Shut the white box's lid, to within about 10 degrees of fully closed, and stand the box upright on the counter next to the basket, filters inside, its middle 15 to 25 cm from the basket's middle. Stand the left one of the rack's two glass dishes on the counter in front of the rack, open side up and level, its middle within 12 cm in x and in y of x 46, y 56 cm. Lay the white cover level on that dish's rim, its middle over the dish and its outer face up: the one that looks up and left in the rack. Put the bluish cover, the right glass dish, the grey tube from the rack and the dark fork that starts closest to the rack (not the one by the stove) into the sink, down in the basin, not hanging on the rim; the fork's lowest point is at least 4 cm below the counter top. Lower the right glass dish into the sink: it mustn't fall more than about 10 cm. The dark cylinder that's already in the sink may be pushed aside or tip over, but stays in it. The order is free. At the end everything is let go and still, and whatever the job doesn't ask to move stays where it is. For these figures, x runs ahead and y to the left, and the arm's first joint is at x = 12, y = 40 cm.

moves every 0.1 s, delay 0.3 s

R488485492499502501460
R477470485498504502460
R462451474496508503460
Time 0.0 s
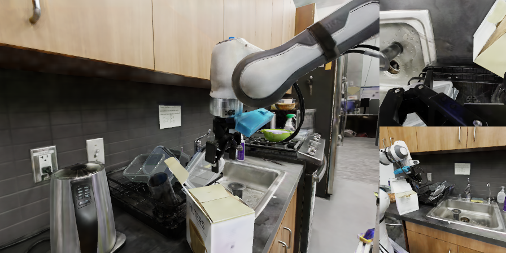C507 R530554387502597525431520430088e628462309

R452438466494510504460
R444434460493511504460
R440436458492512503460
R434451453491513502460
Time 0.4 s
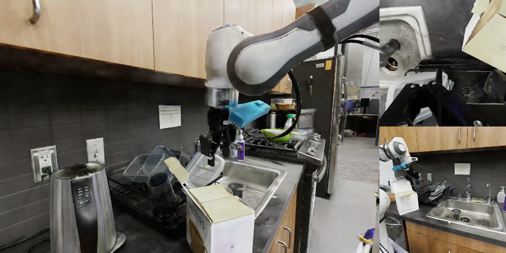C507 R524546383500597525428517433061e628462310

R429464449489514502463
R429495446488516501472
R432519446486517500482
R448545455485517498491
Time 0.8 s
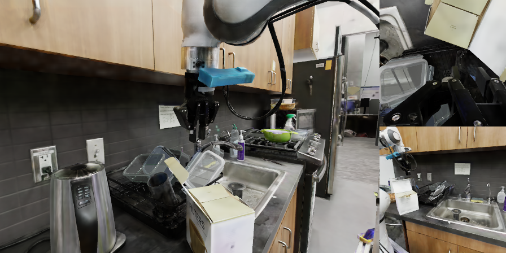C507 R507528370496598521420510441023e622460313

R462560465485516497500
R474558478487513498500
R483552485490511499500
R491533491493508500500
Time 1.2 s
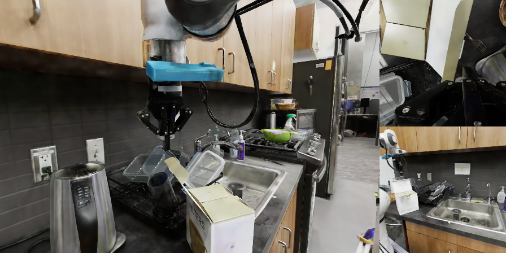C507 R490533354498599511412503453000e609458322

R496516495496505501500
R499504497498503501500
R500499498500503502500
R501498498
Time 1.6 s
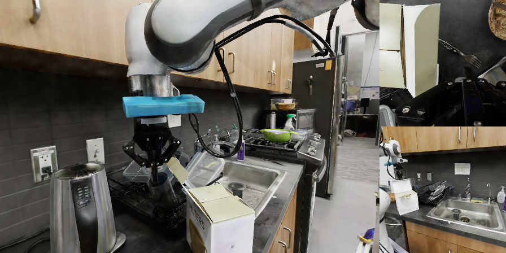C507 R484548350501600501408502461000e600458330

R501498498
R502498499
R503499500
R503500501
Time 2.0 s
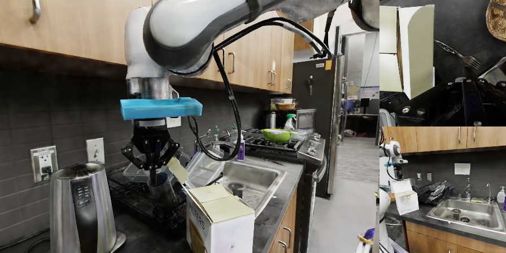C507 R484549349501600500407501462000e600458330

R503500501
R502500501
hold
hold
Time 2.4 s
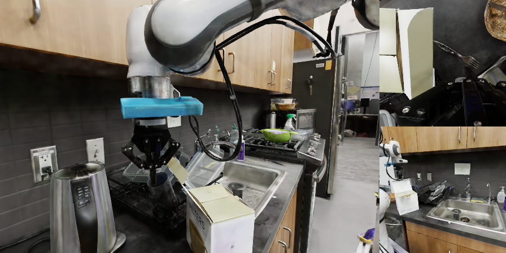C507 R484549349500600500407500464000e600458329

hold
hold
R513500505
R528499510499499499500
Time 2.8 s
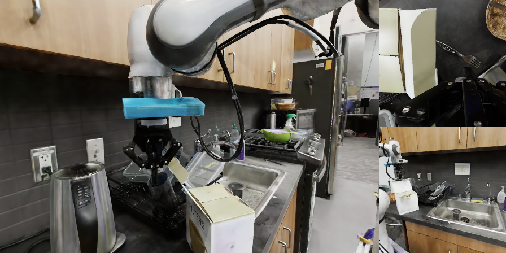C507 R484548349500600501407500464000e601458328

R542497516
R551494520
R556489520
R559486519
R561492517
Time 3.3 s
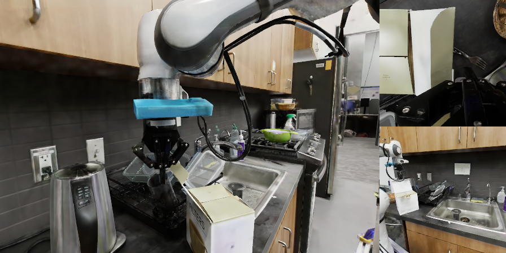C507 R489549351500600499406500465000e604458326

R561501516
R556512513499497499500
R551520511499497499500
R541525507499497499500
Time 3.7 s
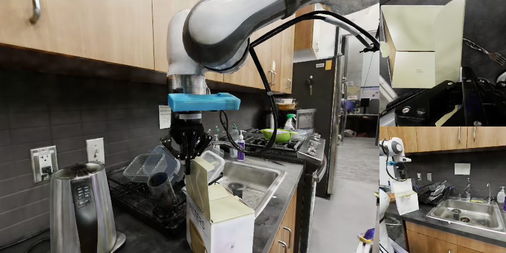C507 R504547359499600500406499465000e616459317

R531527506
R520526503
R514524502
R509521500499497501500
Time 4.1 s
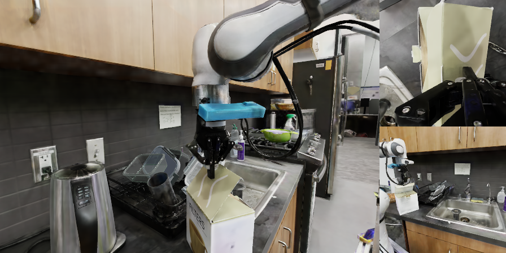C507 R518551363501600500406501465000e623461311

R506518500499497501500
R503516499499497501500
R501514498499497501500
R499509497499497500500
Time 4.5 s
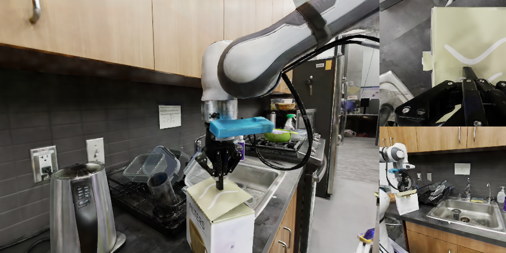C507 R524561365501600500406501466000e625461309

R498505497499497500500
R496502496499497500500
R496501496499497500500
R496501496499497500500
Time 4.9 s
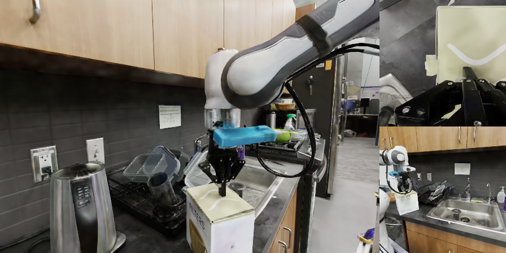C507 R525565365501600501406501466000e625461310

R496501496499497500500
R497502496498497500500
R497501497498497500500
R498501499
R498501499
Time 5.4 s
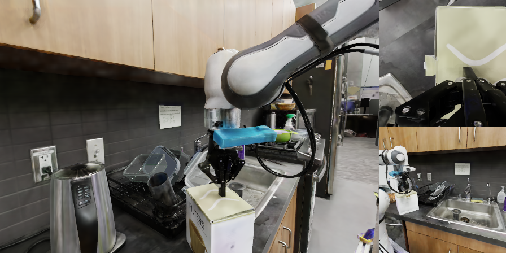C507 R525565365501600501406501465000e625461310

R499501500
R499501500
R499501500
hold
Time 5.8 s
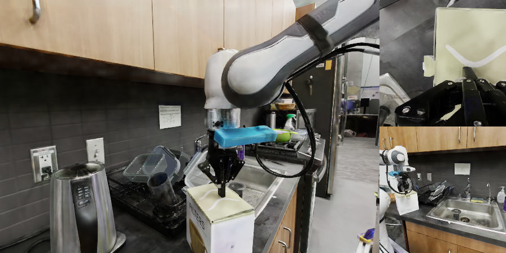C507 R525565364500600500407500463000e625461310

hold
hold
hold
hold
hold
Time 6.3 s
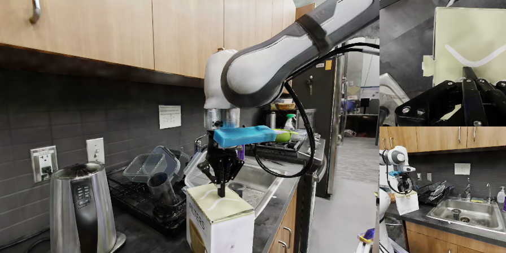C507 R524565364500600499407500463000e625461311

R494482497500497499536
R489464494500495499536
R470454485501484497533
R455449479502474495524
R445472476504465492515
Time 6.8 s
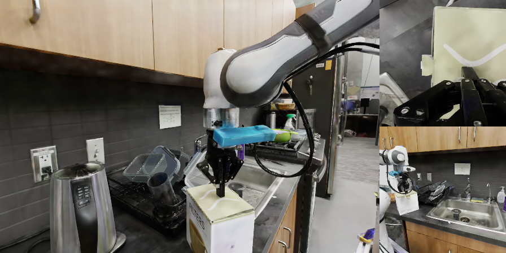C507 R523564364500600499408500462007e624461312

R439498476504460490506
R437528479504457489500
R436546483503456489500
R436560492502458491500
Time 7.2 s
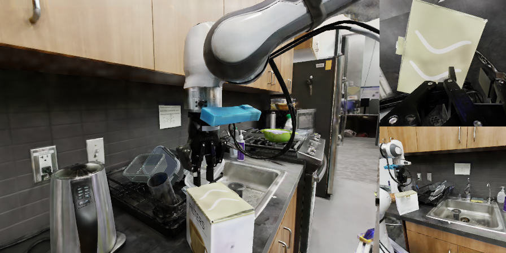C507 R510553357501600502421502439036e619459316

R438567499501461493500
R446568508500467495500
R452566514500473497500
R461554516500479499500
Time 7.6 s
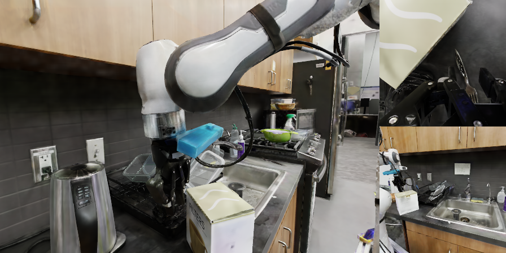C507 R494568350509599507456511411036e599459331

R468541515500483500500
R477519513501490501500
R484502511503494501500
R489490510504497502500
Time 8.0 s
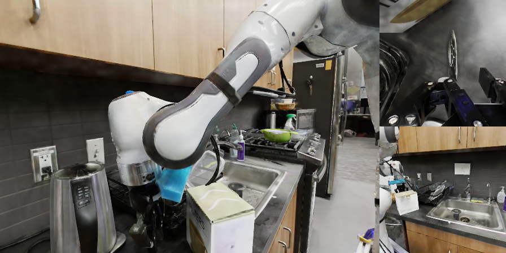C507 R483590351512599508483510402036e580465346

R492485510505498502500
R495484510505499502500
R497485510505499502500
R499487509504500501500
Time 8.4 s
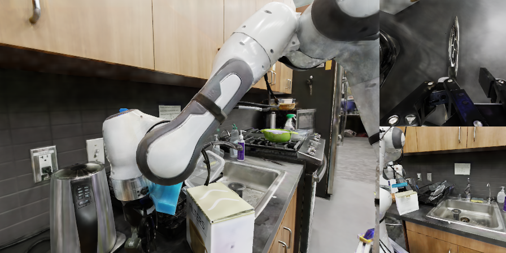C507 R479597352512599506489507401036e573469351

R502489507503500501500
R504492504
R505496502
R506499500
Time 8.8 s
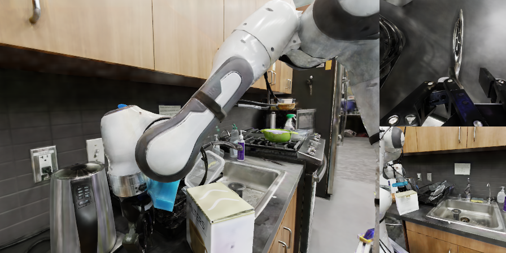C507 R477595353510599509490510401036e574469350

R506502500
R505503499
R503502500
hold
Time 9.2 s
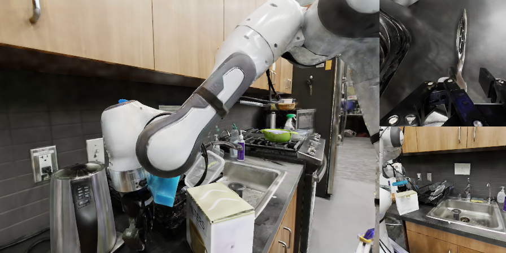C507 R477593354509599510490511401036e575468349

hold
hold
hold
hold
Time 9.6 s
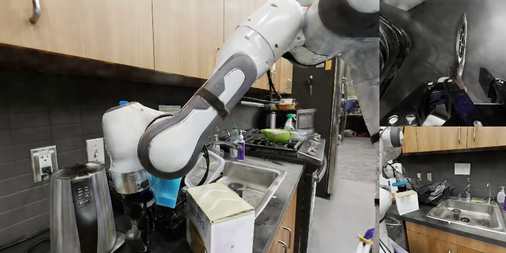C507 R478593354510599510490511401036e575468349

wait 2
R500510501
R500519502
R500527503
R498532502
R495531500
R494528499
R492520498
R492513497
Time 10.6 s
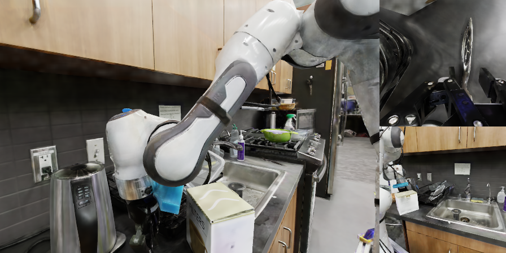C507 R480598356511599511490513401036e574469350

R491509497
R491507497
R491506497500500502464
R492506497500500502464
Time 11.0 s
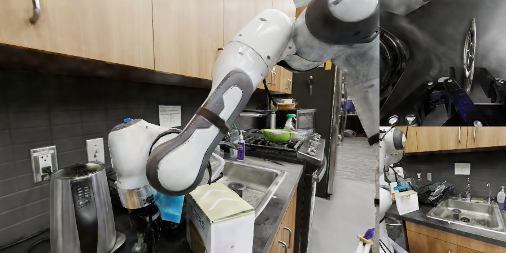C507 R481602356511599511490512401036e572471352

R493506497500500501467
R495505498499500501477
R496503500499500500486
R496502500499500500489
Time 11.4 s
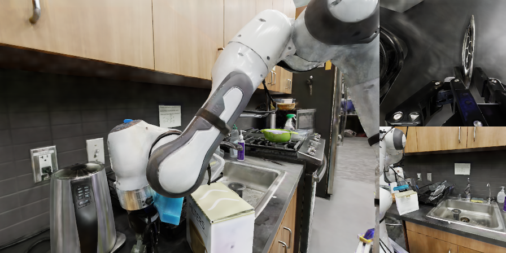C507 R480603356510599511490512401019e572471352

R496503500499500500489
R498503500499500500489
R499502500
R500502499
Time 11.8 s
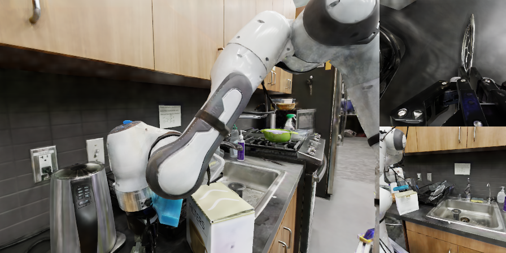C507 R479603356510599511490512401011e571471352

R500502499
R501502499
R505489496
R509475493
R515457488
R521440484
R527434486
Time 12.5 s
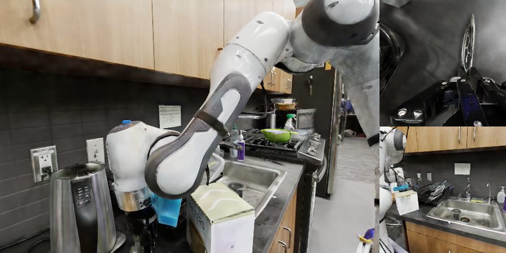C507 R478603356509599511489512401011e571471352

R532436488
R531454493502499498490
R529472497502499498490
R525485499501499497490
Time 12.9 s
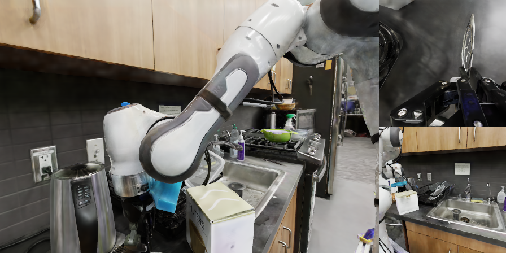C507 R478592351508599509489510401011e576467348

R522491500500499497490
R520492499
R518491499
R515490499
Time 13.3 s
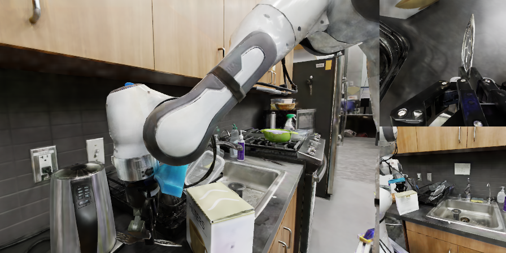C507 R481585350507599511489512401011e582464343

R510490500
R506493500
R503496500
hold
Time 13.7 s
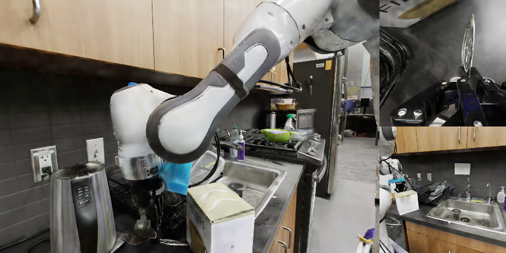C507 R484584350510599510490511401011e584463342

R498502500
R497503500
R497502500
R497502500
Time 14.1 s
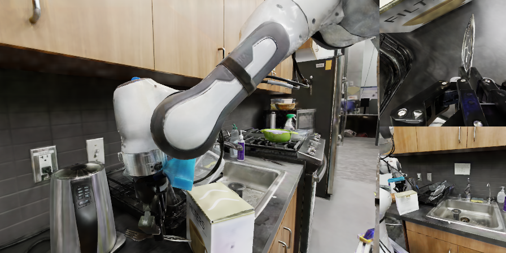C507 R486582350509599511490512401011e586462340

R497502499
R497502499
R497502499
R497502499
R496501499
R496500500
R496500500
R496499500
R497500500
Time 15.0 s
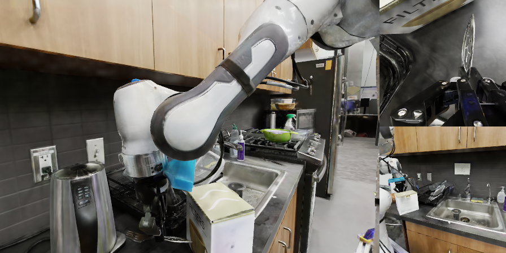C507 R487583350510599511490512401011e586462341

hold
hold
hold
hold
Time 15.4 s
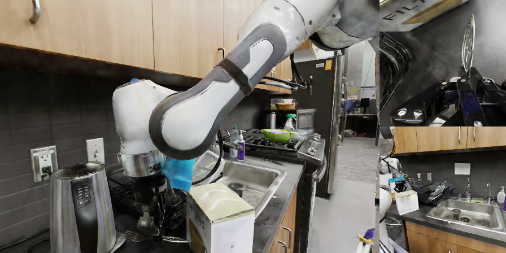C507 R486583350510599510490511401011e586462341

hold
R499481505501509501490
R498462510500518502490
R499437517500530504490
R502417522500538504490
R513412531499542503490
R524416537498545503490
